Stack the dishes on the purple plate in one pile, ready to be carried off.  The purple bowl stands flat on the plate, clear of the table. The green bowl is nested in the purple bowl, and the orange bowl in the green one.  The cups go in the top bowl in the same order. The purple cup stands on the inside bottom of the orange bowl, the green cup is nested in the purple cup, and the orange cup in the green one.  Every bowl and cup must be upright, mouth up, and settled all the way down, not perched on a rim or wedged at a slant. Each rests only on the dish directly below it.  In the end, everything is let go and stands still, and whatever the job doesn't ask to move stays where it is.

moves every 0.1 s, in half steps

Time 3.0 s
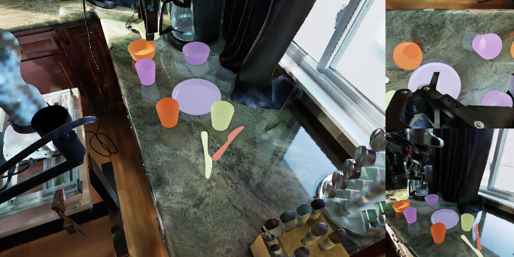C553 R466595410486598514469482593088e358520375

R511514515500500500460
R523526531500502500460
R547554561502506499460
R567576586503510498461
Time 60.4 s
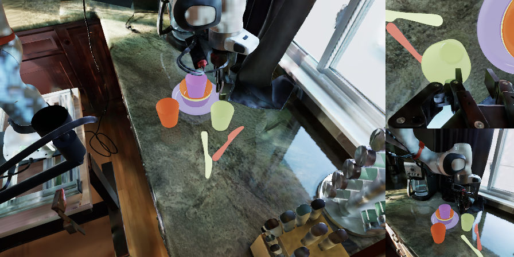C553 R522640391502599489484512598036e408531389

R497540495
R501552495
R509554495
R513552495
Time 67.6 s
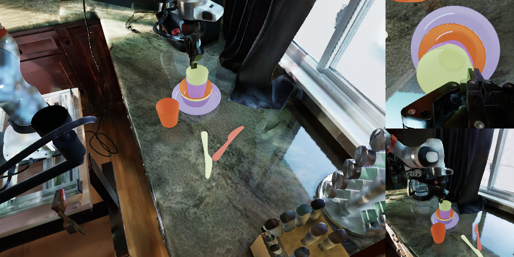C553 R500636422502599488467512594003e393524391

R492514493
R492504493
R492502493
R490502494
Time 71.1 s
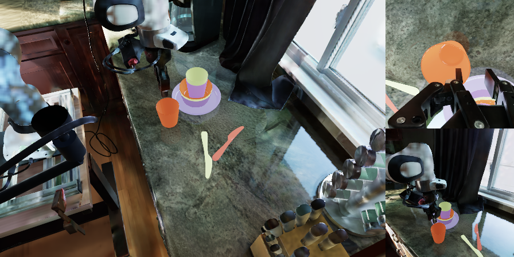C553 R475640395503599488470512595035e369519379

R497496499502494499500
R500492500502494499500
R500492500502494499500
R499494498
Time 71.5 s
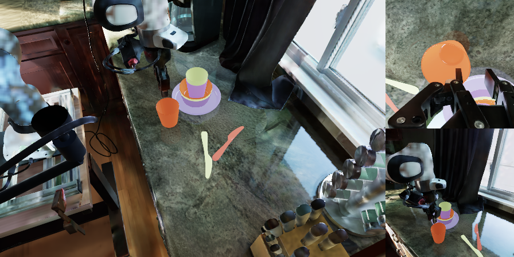C553 R475640395504599488469512594035e368519379

R497496499
hold
hold
hold
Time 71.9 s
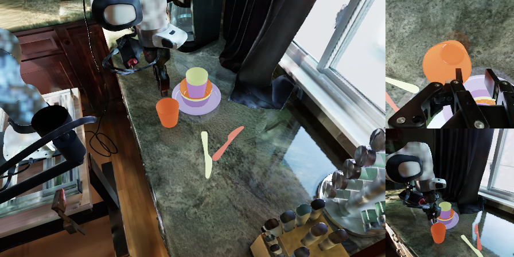C553 R475639394504599489468512594035e367519379

hold
hold
hold
hold
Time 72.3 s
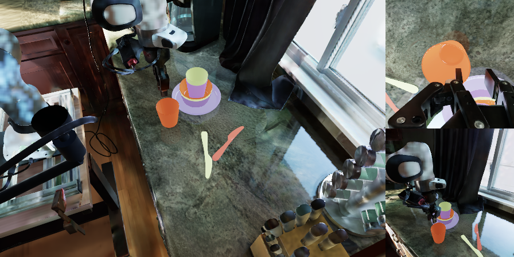C553 R475639395504599489467512594035e367519379

hold
R502516499
R502530496
R502544496
R504552495
R507552496
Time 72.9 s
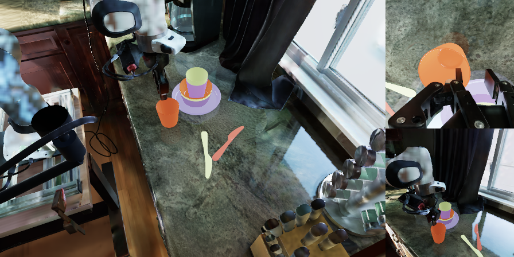C553 R474644394505599490467511594035e369519379

R509548495
R510534494
R510522494
R510512494498502501465
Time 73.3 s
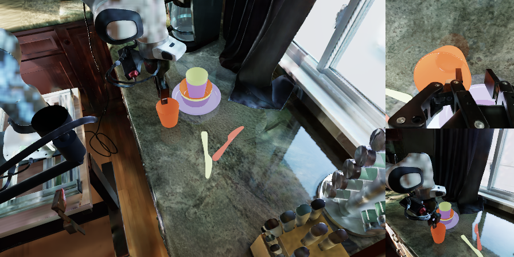C553 R474648394504599490467511594034e372520380

R509508495498502501465
R509508495498500501469
R510508497498500501479
R510506497498500501489
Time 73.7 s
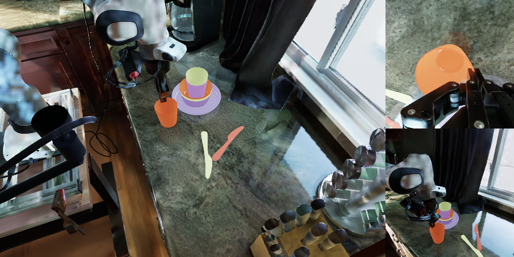C553 R474648394504599490467511594004e373520380

R510502497
R507504496
R502504496
R501504497
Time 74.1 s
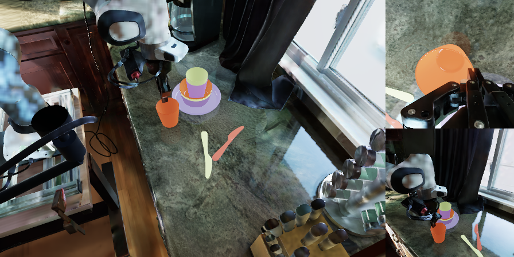C553 R476648394504599490468511594003e374520380

R499504498
R497504499
R497504499
R497482499
R497462499
R497424502
R496388505
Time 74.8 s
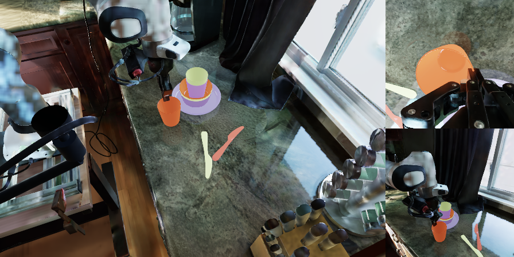C553 R477645394504599489468512594003e373520380

R500350516
R503328529
R517328553
R528338572
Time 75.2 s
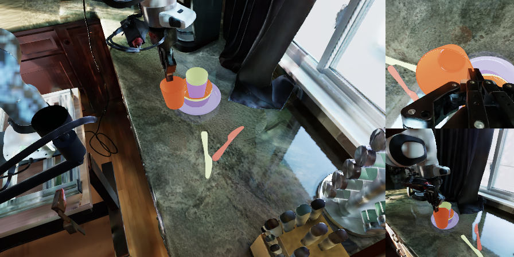C553 R482623396506599487468514594003e367519379

R548368597
R564396613505500504497
R574442619503502505497
R579478620502504508497
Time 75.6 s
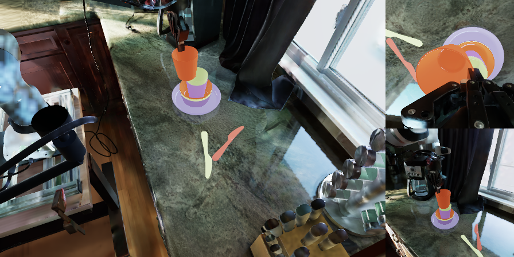C553 R492608410508599489466513593003e373520382

R564516597501504509497
R546540575501506509497
R523530547502506508497
R507510533503506505497
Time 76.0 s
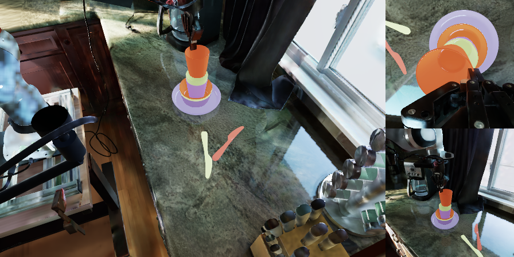C553 R500614419505599487466514593003e385522388

R500490523505504501497
R494478522504504500497
R490478519504504500497
R488480519505504501497
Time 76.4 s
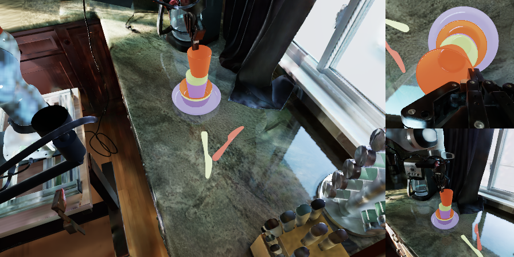C553 R501615420505599488466513593003e386522388

R486484515505504501497
R484488509
R485490502
R487494498
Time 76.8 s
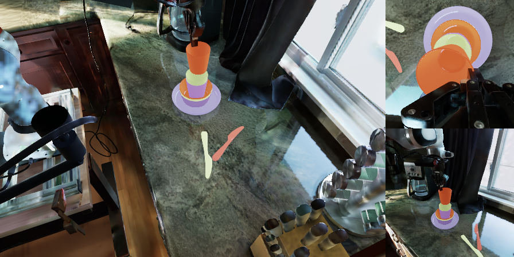C553 R500613422504599490468511594003e386522388

R492498498
R496502498
R496504498
R497504499
R499504498
R499504498
R499504498
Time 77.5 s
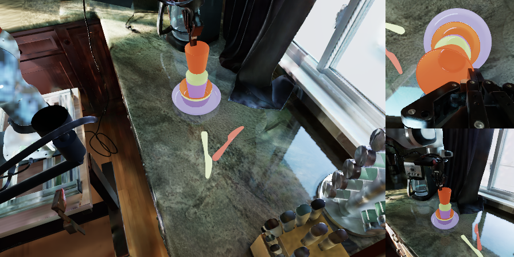C553 R500613422504599490468511594003e385522388

hold
hold
hold
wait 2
R502520499
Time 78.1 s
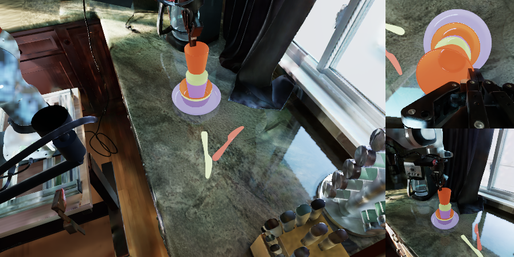C553 R499613422504599489468511594003e385522388

R502540499497500499497
R503566498496500500497
R509584499492500502497
R513588499493500500497
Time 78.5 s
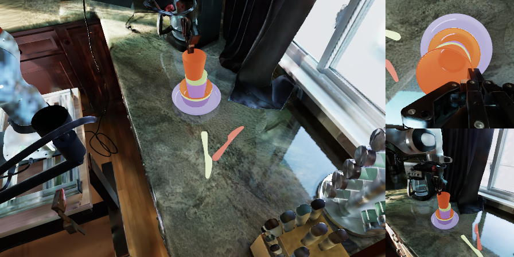C553 R497621421502599489468511594003e387522389

R519588501493498500497
R519572501495498499497
R516556500
R516534500495498496497
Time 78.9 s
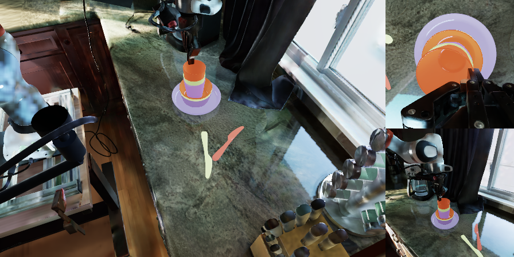C553 R498631421500599488468512594003e391523390

R515518498497498495497
R515510498497498495497
R515506498
R514506496
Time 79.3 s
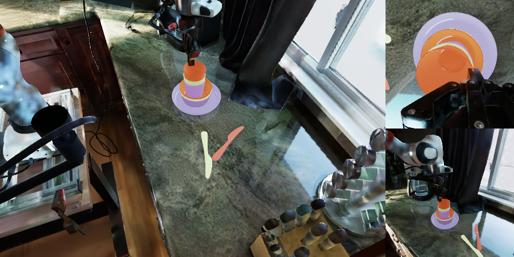C553 R498632421501599488468512594003e391524391

R514506496
R512506497496500498532
R509506499497500499532
R507506500497500499530
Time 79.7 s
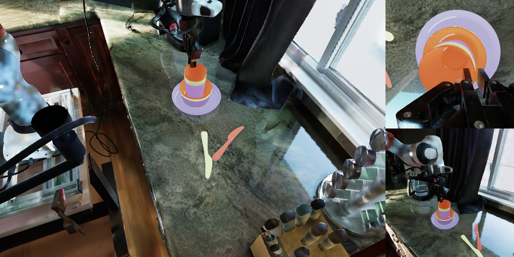C553 R499633421502599486468514594020e391524391

R505502501500500500520
R504500502500500500511
R502498503
R502498503
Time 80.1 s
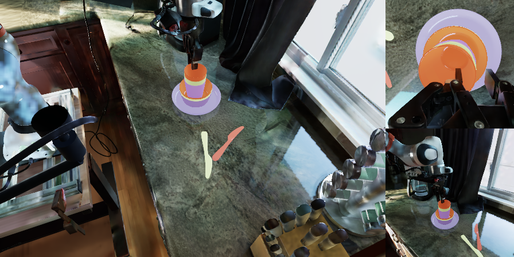C553 R499633421503599486467514594036e392524391

R502498503
R504498502
R503498501
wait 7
R497482499
R497464499
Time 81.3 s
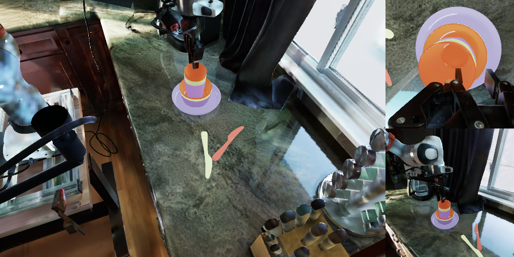C553 R500632421503599486468514594036e392524391

R495434499
R489408497
R471386494501500502540
R456376491501498502540
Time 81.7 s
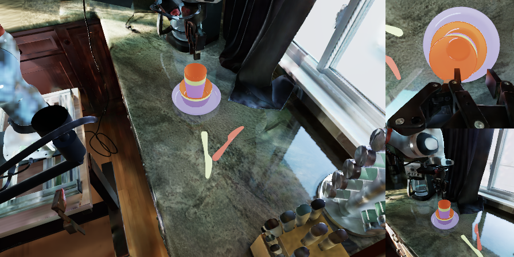C553 R501621421503599485469515594043e389523390

R445382488501498502540
R437394488503496501540
R450430490503496501530
R464462493501496502521
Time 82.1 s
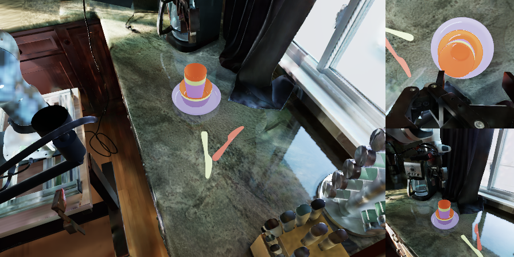C553 R496606419504599485470515594082e381521387

R473488497502494503511
R478502499502494503500
R481504499502494503500
R481504499502494503500
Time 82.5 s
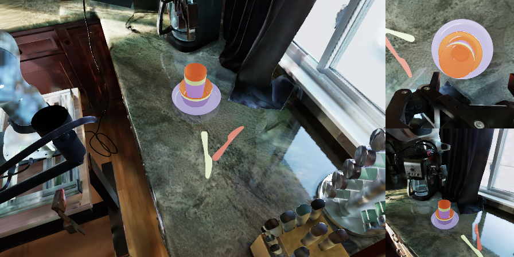C553 R495605419503599485469515594088e380521386

R483502498
R486500499
R490496499
R493496500
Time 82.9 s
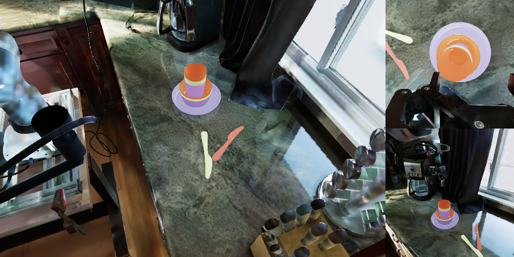C553 R493606419502599486467514593088e380520386

R496496498
hold
hold
hold
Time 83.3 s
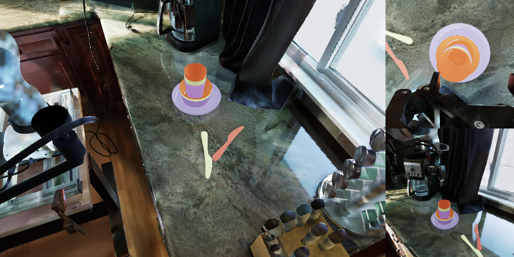C553 R492605419502599486467514593088e378520385

R503502501
R504502500
R504502500
R504502500
R504502500
R504502500
R504502500
R503502501
R503502501
R504502502
R504502502
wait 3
R504498502
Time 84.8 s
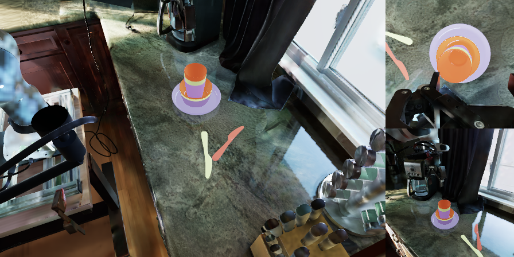C553 R492606419502599486467514593088e379520386

R504498502
R503498501
R503498501
R503498501
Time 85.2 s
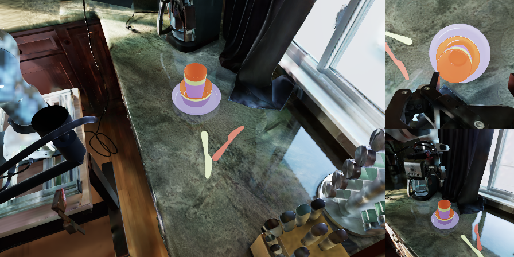C553 R492606419502599486467514593088e379520386

R503498501
R503498501
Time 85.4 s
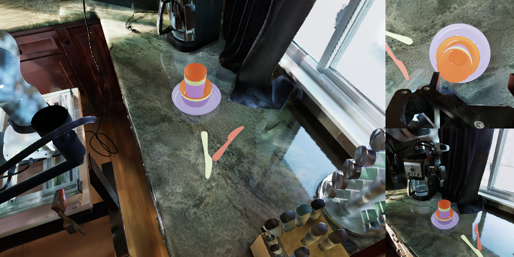C553 R492605419502599486467514593088e379520386

done
